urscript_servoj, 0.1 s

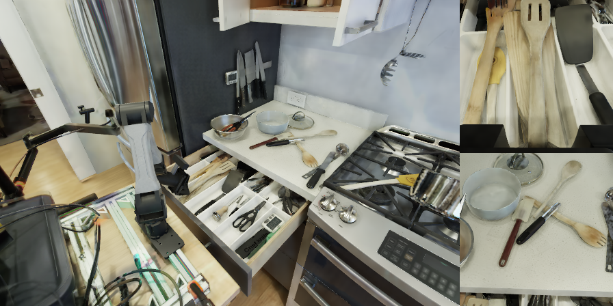R joints 60 124 33 25 44 56, 224 204 -115, 74 -10 -66, -11 -99 2, 21. Camera -130 -489 626, 55 60 -58, 72 -69 -3
servoj([1.0440, 2.1715, 0.5715, 0.4387, 0.7597, 0.9766])
rq_move(183)

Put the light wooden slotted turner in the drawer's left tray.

servoj([1.0410, 2.1721, 0.5677, 0.4440, 0.7503, 0.9766])
rq_move(82)
